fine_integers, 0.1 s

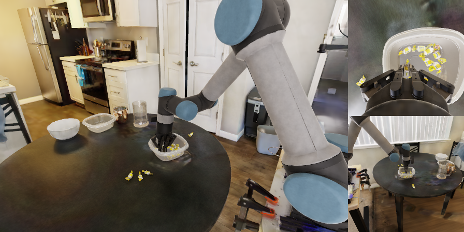R 612 -13 27, 6 11 -99, -45 -88 -13, 13. Camera 129 582 551, 52 -75 -41, -82 -57 -1
61184,-1301,2749,-29340,7087,-415,1284

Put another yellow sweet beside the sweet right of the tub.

61106,-1481,3940,-29349,7082,-399,25
